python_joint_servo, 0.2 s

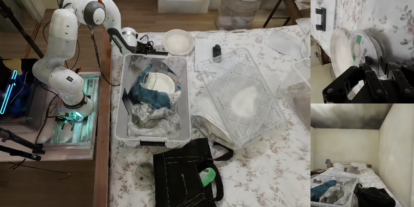R joints 61 43 -8 -115 -119 146 69, 456 460 42, 77 16 -61, -60 -13 -79, 27. Camera 442 -548 1196, 1 45 -89, 100 -4 0
arm.servo_j([1.057, 0.751, -0.146, -2.004, -2.079, 2.556, 1.200])
arm.gripper.move(0.027)

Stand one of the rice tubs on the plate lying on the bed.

arm.servo_j([1.063, 0.660, -0.162, -2.054, -2.037, 2.577, 1.132])
arm.gripper.move(0.000)
